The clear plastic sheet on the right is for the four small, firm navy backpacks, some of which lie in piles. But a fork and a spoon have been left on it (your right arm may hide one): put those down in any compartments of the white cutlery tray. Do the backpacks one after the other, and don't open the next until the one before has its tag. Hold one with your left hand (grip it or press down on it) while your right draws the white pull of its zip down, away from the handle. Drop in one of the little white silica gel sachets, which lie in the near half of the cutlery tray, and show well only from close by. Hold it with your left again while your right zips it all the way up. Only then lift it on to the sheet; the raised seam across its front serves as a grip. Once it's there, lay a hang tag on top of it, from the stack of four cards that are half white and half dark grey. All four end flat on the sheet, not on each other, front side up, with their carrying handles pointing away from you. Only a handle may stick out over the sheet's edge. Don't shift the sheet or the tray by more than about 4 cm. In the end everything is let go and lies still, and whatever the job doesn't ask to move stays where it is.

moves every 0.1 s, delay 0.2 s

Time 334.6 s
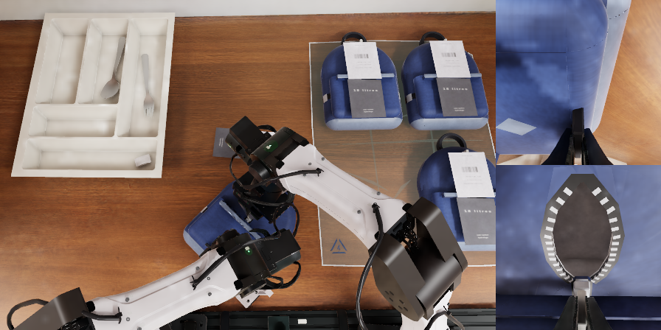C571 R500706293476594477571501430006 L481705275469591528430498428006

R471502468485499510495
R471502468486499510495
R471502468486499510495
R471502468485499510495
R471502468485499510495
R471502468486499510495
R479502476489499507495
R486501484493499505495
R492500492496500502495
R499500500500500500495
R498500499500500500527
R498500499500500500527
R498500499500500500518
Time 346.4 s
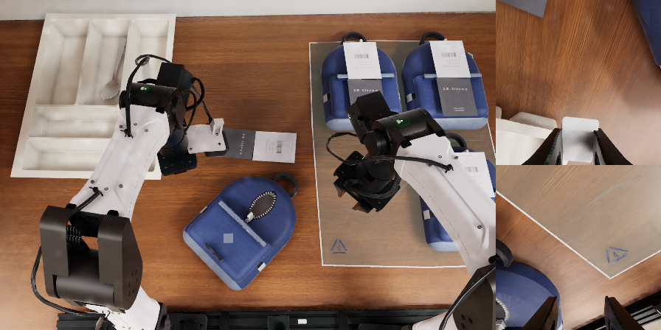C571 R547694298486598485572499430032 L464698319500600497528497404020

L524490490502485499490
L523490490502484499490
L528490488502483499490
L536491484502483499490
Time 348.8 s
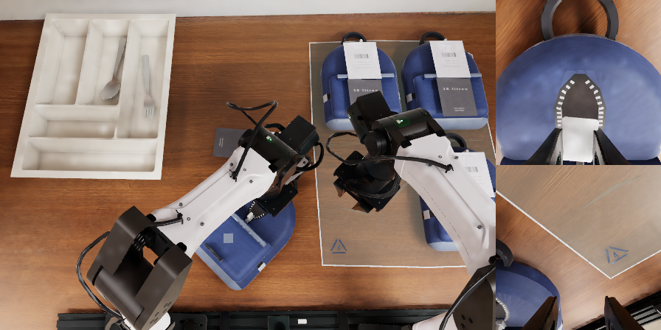C571 R547694298486598485572499430032 L506703302501600499570499429020

L500505501
L500502501
L500501502
L500501502
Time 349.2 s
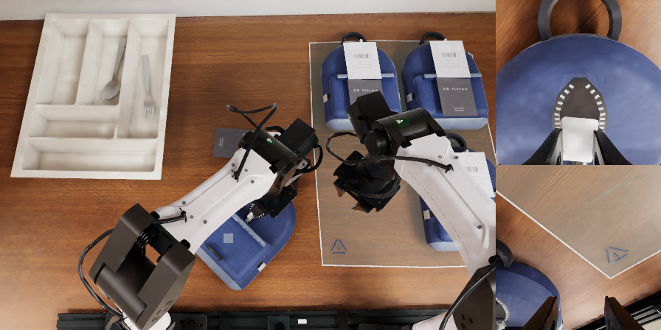C571 R547694298486598485572499430032 L505705302501600499571499429020

L500501502
L500501502
L500500502
L500499502
L501499502
L501499502
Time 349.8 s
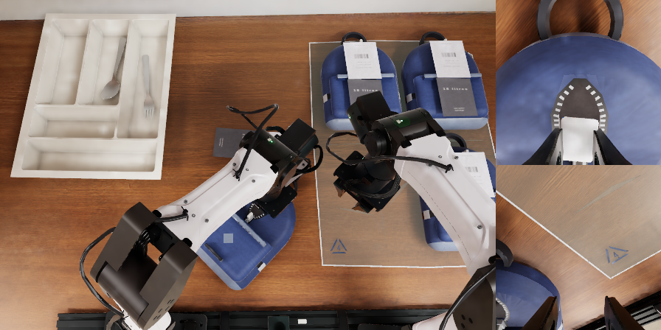C571 R547694298486598485572499430032 L505706302500600498571499430020

L501499502
L501498502
L501498502
L501498502
L501498502
L501498502
L501498501
L501498501
L501498501
L501499501
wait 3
L501504501
L502508501
L501508500
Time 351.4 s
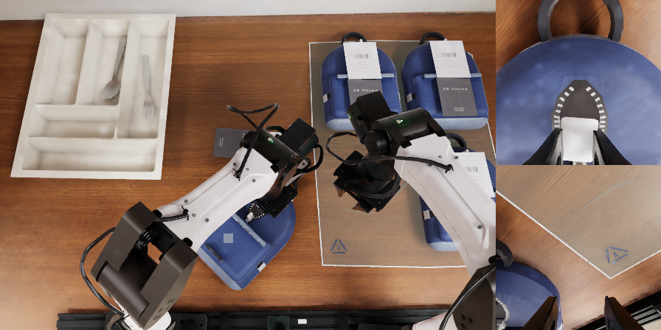C571 R547694298486598485572499430032 L506706302501600499571499430019

L498507497
L497506497498500501514
L497505497499500501514
L497505496499500501509
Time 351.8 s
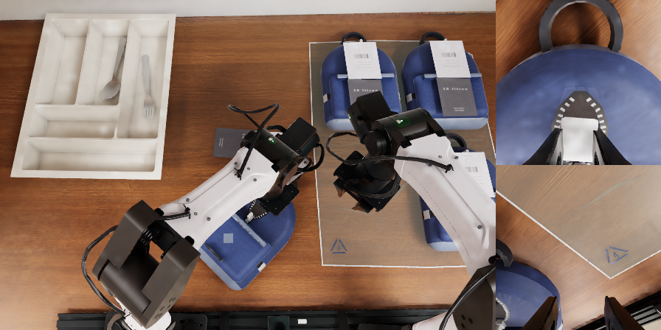C571 R547694298486598485572499430032 L507706303502600500571499430021

L497505496
L496505496
L496505496
L497496496
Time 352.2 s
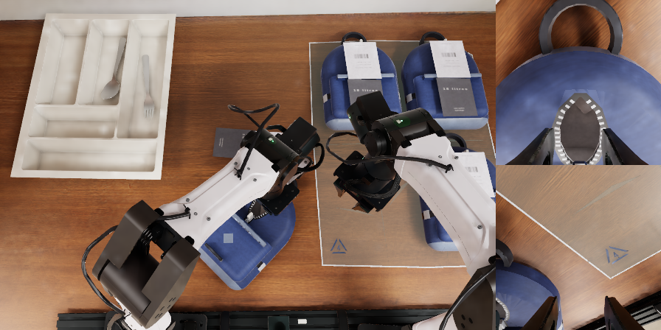C571 R547694298486598485572499430032 L507706304502600500571499430032

L498485497
L496472496500495501500
L497459498504489500500
L498462499508482499500
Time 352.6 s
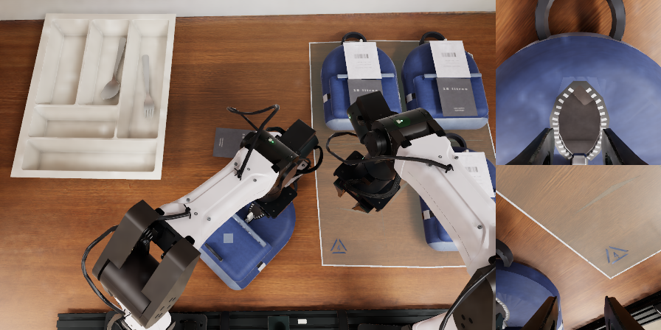C571 R547694298486598485572499430032 L505706301499600497572499430032

L497468497511478499500
L493476495512475501500
L487484490510473503500
L483489488509472504500
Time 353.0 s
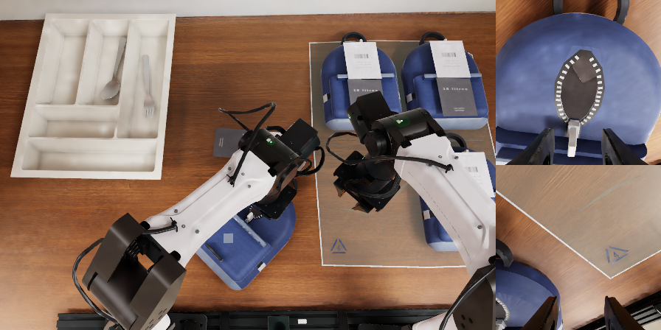C571 R547694298486598485572499430032 L503699299498600500581501442032

L482490488509472503500
L482490488510471503500
L482489488511471503500
L482489488512471502500
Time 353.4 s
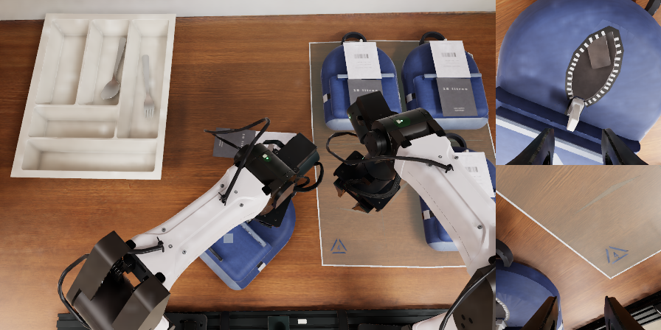C571 R547694298486598485572499430032 L499698295493600505593508465032

L482490488512471502500
L482490489512472502505
L482490489513472502505
L481491489513472501500
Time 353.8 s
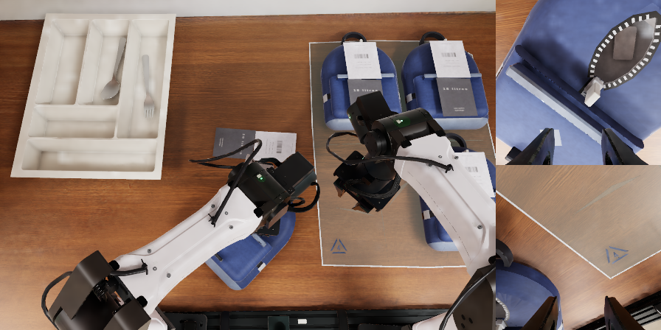C571 R547694298486598485572499430032 L495696290489599511599512492033

L481491489514471501500
R493501500 L481491490514471500500
R485501499 L482491490514472500500
R472501498 L482491491514474500500
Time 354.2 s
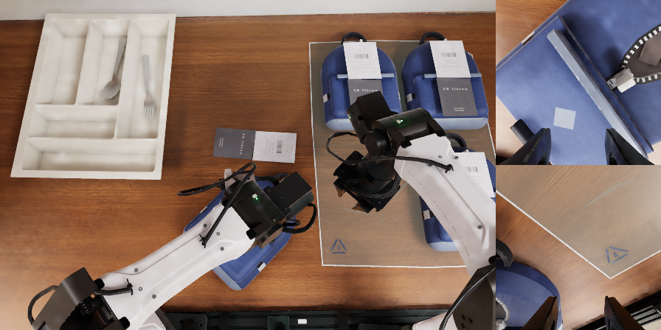C571 R547694298486598485572499430032 L490696285483597517597514519036

R460502496 L484491492514476500500
R461504496 L486492494512479499500
R460508497498502499500 L486493494512480499500
R458509497497503499500 L485493494512481499500
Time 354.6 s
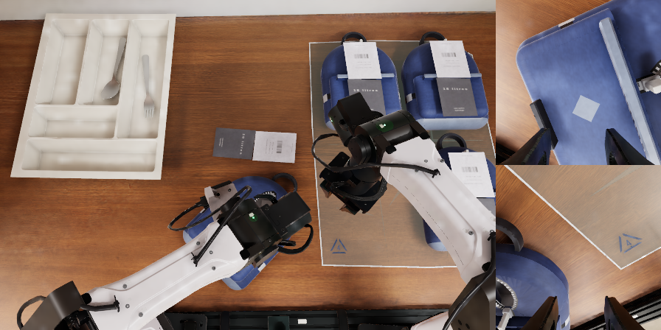C571 R539692297486598486573501432032 L486695281478595521590511542036

R457509497497503499500 L486493494512482499500
R456509496497503499500 L487496494512482499500
R455509496497503499500 L487499494512483499500
R457510496497503500500 L487501495511484499500
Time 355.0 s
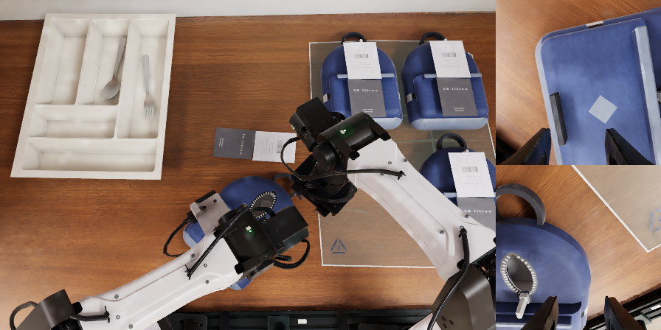C571 R527692296487598486574500432032 L483694278475593525581506558036

R460510496497503500500 L489505498509488499500
R466510496497503499500 L493507501507492499500
R470510496498502499500 L495508502506496500500
R475510495497502499500 L497507502505498500500
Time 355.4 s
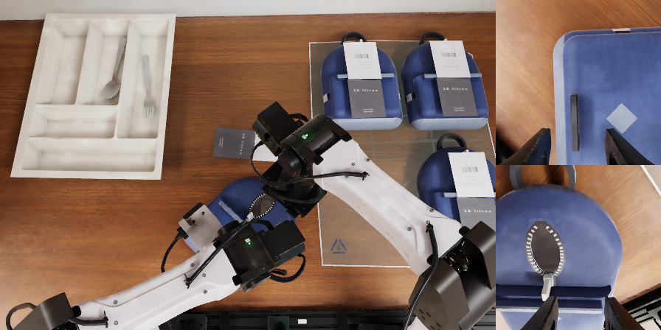C571 R514692296486598486573501432032 L480697275471592527572503569036

R479510495497502499500 L496506502504499501500
R483510496497501499500 L496504502503499501500
R486511495497501498500 L497504502503500501500
R487511495497500498500 L497505502503500501500
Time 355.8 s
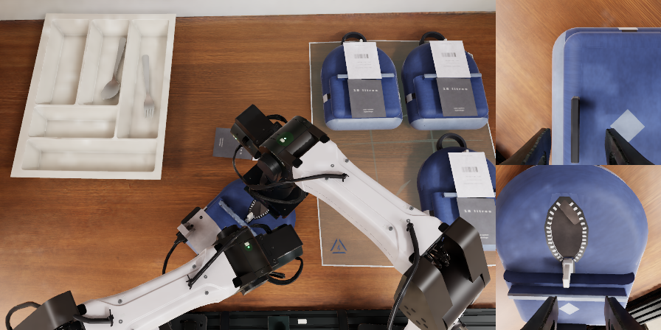C571 R507692295486598487572502431032 L479700275471591528570500571036

R488511495497500498500 L497506502502500502500
R488511495497500498500 L497507502502500502500
R488512495497500498500 L497507502502500502500
R490512495497500498500 L496505502502500502500
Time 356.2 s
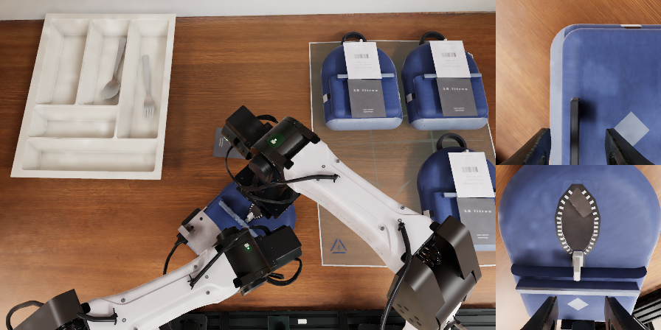C571 R503692295485598488572502430032 L480703275472592529570499571036

R493512495497500498500 L496502502502500502500
R495511495497500498500 L496500502503500502500
R496511495497500498500 L497499502503500502500
R496511495497499498500 L497499503
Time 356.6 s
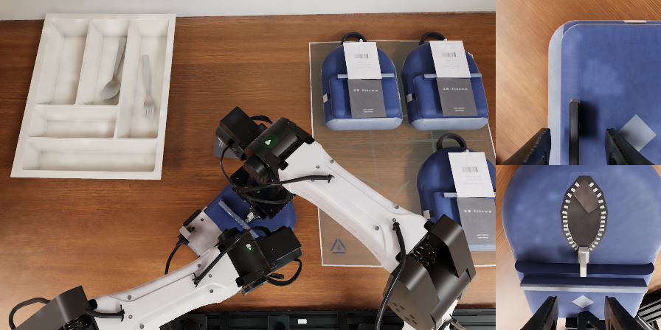C571 R502692295485598488571502430032 L479705275471591528570500571036

R496511495497499498500 L498498502
R497510496497499498500 L498499501
R498506497
R499502499
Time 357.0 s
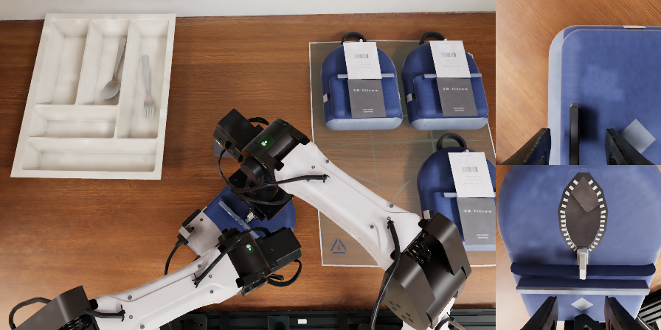C571 R501694295486598486572500430032 L479704275470591530570499571036

L500499500500500499464
L500500500500500499464
L500500500499500499489
hold
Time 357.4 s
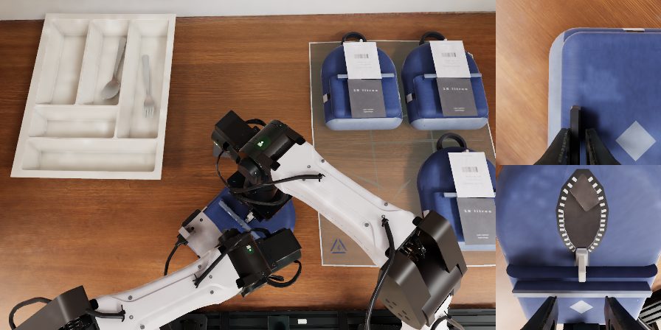C571 R500695294486598485572499430032 L479704276470590531570499571009

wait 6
R500505500
R499510500
R500516499
R501520498
R504523495
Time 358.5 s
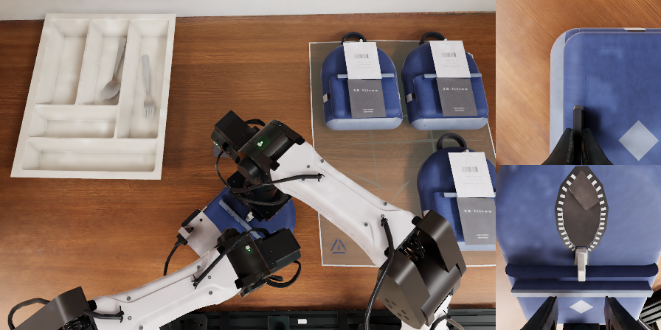C571 R500695295486598486572500431032 L479704275470590531570499571006

R504521495
R504518495
R504515496
R504515496
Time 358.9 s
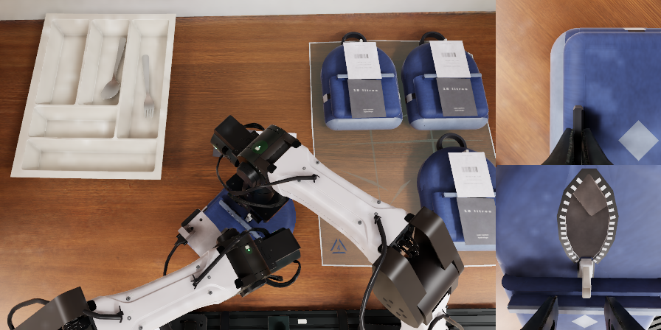C571 R500700295486598486572500431032 L479704275470590531570499571006

R504516496
R504517496
R505515496
R505512496
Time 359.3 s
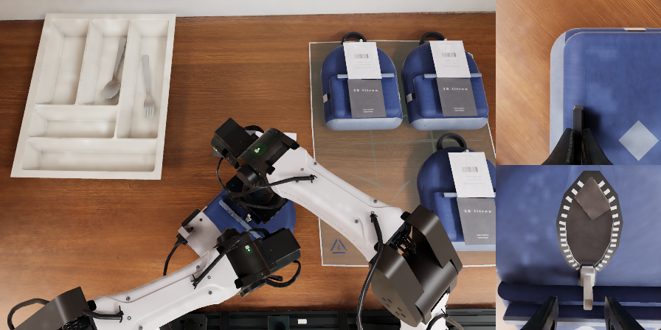C571 R499702295486598486572500431032 L479704275470590531570499571006

R505509496
R504508496
R504508496
R503506497
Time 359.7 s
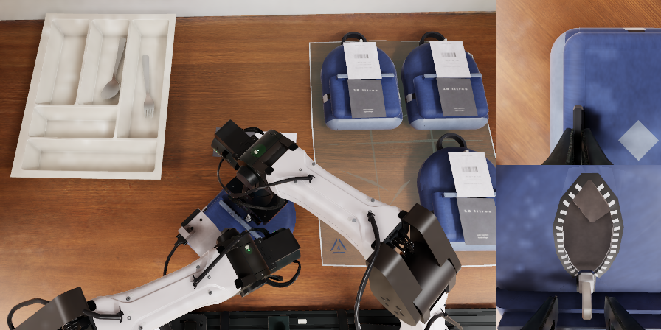C571 R500704294486598485572500431032 L479704275470590531570499571006

R502503499
hold
hold
hold
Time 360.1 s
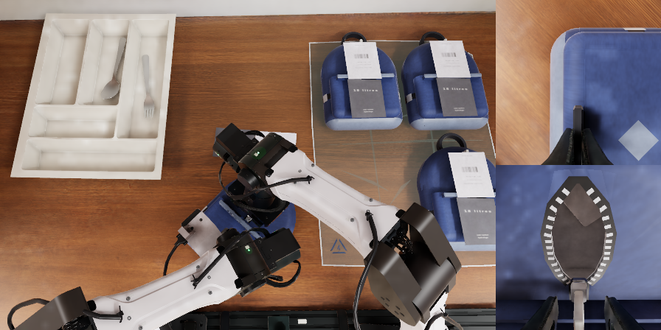C571 R500705294487598484572498431032 L479704275470590531570499571006

R500500500500501500468
R500500500500501500468
R500500500500500500490
R501500499500500500495
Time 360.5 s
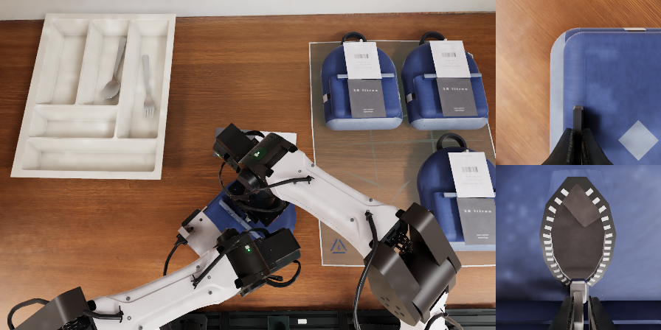C571 R500706294487598485572499430008 L479704275470590531570499571006

R501500499500500500495
R501500499500500500495
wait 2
R506500504501500499495
R512500510502500498495
R519500517503500497495
R524501523504500496495
R531501530505500495495
R536501537507500494495
R540501542508500493495
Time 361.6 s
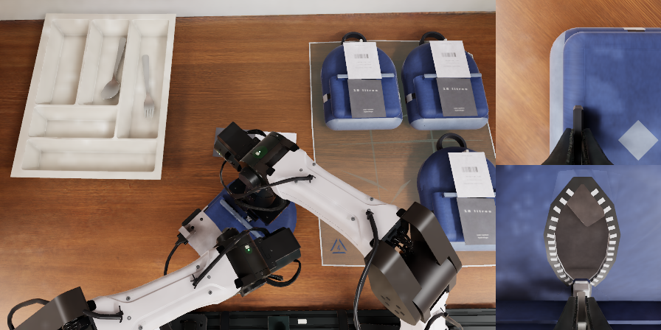C571 R501706295486598485572499431006 L479704276471590531571498571006

R542501544509500491495
R543501546510500490495
R543502547511499489495
R538502543511499489495 L499499499
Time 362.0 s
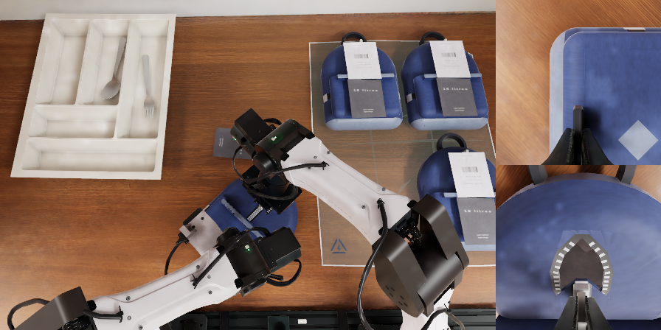C571 R507706300486598485571499430006 L479704276472590532571498570006

R538502542512499488495 L499499498
R539502541512499487495 L499499499
R539502542513499487495 L498499498
R539502542513499486495 L499499498
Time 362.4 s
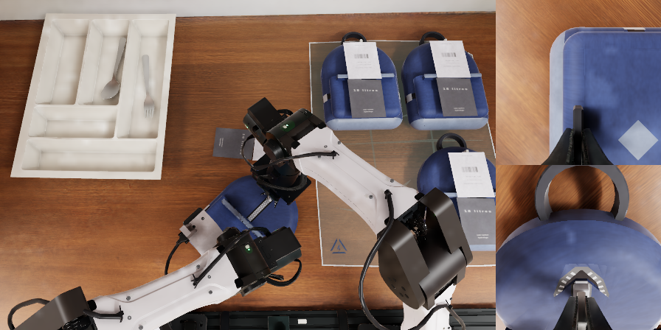C571 R511706304486598485571499430006 L480704276472590532571498570006

R537502540513499486495 L498499498
R536502540513499486495 L498499498
R537502540514499485495 L498499498
R538502541514499485495 L498499498
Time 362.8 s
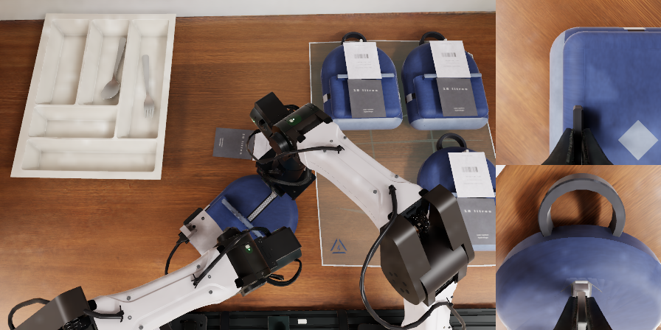C571 R513706306486598485571500430006 L480704276472590532571498570006

R540502543514499485495 L498499498
R541502544515499484495 L498499498
R541502544515499485495 L498499498
R541502543515500484495 L497499498
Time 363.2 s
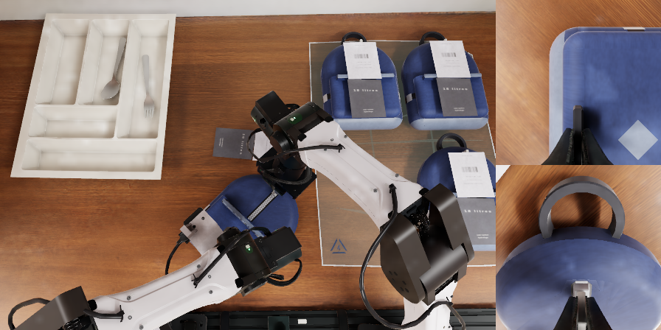C571 R513706307486598485572500430006 L480704276472591532571497570006

R540502543514500484495 L496499497
R540502542515500484495 L496499497
R540502542515500485495 L496499497
R540502542515500485495 L496499497
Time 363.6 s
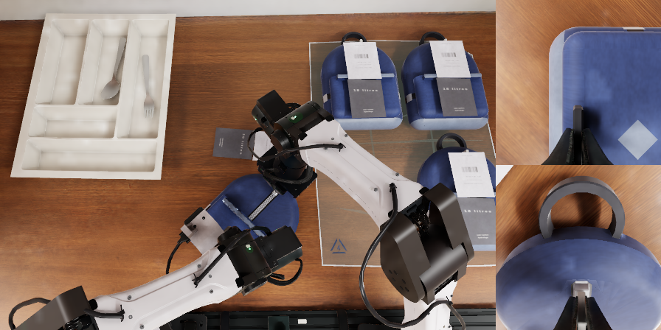C571 R514706307486598485572499431006 L480704277472591532571497571006

R540503542514500484495 L496499497
R540503541514500484495 L496499497
R530502531511500488495 L498499499
R520501521507500492495 L501499501500500500496
R511501511504500496495 L501499501500500500528
R501500501501500500495 L500499500500500500528
R502500501501501499527 L499488501500500500518
R502500502501501499527 L498478503
